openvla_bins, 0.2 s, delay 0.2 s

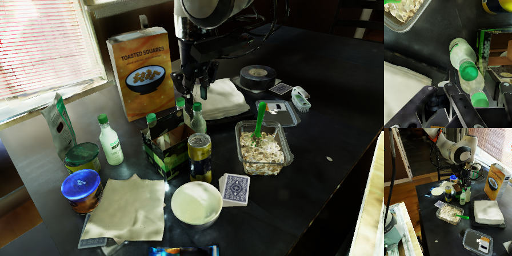R 14 -81 685, 6 80 60, -80 39 -45, 42. Camera 533, -5 -80 -60

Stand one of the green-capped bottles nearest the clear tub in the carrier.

128 128 128 128 128 128 121
